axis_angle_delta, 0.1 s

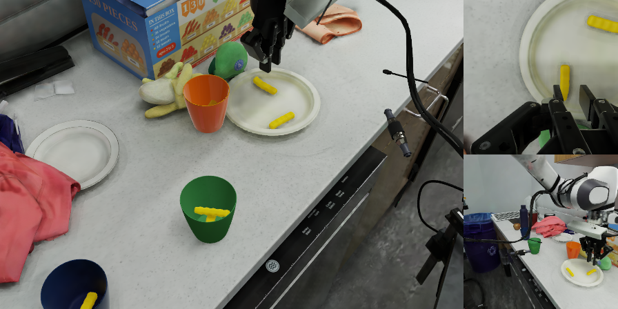R 605 -189 72, -1 -3 -100, 20 98 -4, 24. Camera 338 438 612, 31 -57 -76, -88 -48 0

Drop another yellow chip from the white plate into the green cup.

position: 1.1 -0.1 -0.2; rotation: 0.90 -0.19 0.40 2.1; gripper: 2.4
